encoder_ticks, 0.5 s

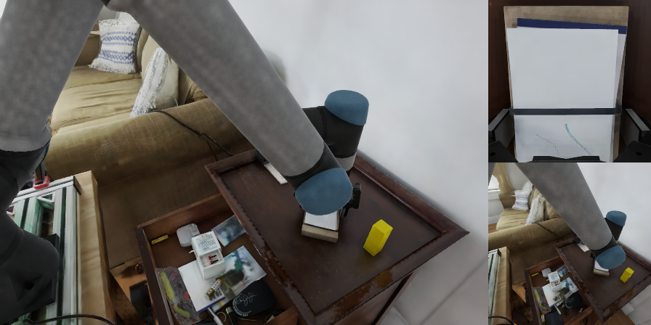R joints -198 -47 103 -145 -90 -64, 623 -60 14, 0 0 -100, 73 -69 0, 85. Camera 270 -375 532, 32 70 -63, 90 -44 -3
-202,1509,3217,396,1023,1315,85

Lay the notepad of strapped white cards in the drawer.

-202,1500,3219,402,1023,1317,62
